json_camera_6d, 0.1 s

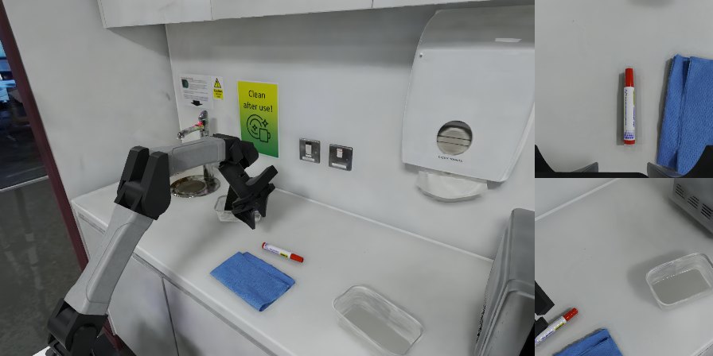R -31 123 915, 57 80 21, -53 55 -65, 53. Camera 597, -2 -91 -42
{"arm": {"position": [-0.031, 0.123, 0.915], "rotation": [0.636, -0.258, -0.728, -0.525, 0.546, -0.653], "gripper": 0.053}}

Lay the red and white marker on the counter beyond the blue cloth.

{"arm": {"position": [-0.032, 0.119, 0.913], "rotation": [0.633, -0.256, -0.730, -0.522, 0.555, -0.647], "gripper": 0.053}}
